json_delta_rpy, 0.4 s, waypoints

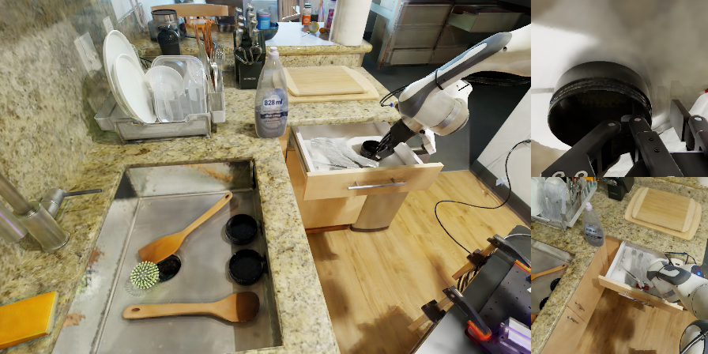R 624 -178 -92, 34 22 -91, -50 86 2, 30. Camera 263 614 504, 58 -44 -68, -59 -80 2

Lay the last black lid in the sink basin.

{"arm": {"position": {"x": 10.9, "y": -3.7, "z": -9.2}, "rotation": {"roll": -1.2, "pitch": -0.4, "yaw": 0.8}, "grip": 0.00}}
